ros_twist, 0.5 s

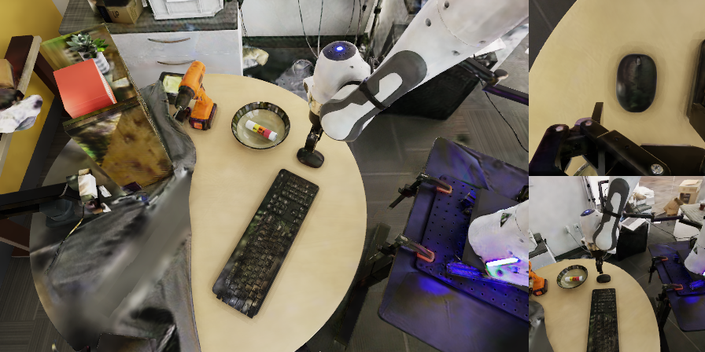R 530 -99 111, -1 0 -100, 0 100 0, 87. Camera 431 450 915, 21 -41 -89, -89 -45 0

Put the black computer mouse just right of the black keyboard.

twist: {linear: {x: 0.000, y: -0.001, z: 0.000}, angular: {x: 0.00, y: 0.01, z: 0.00}}
gripper: {position: 0.088}
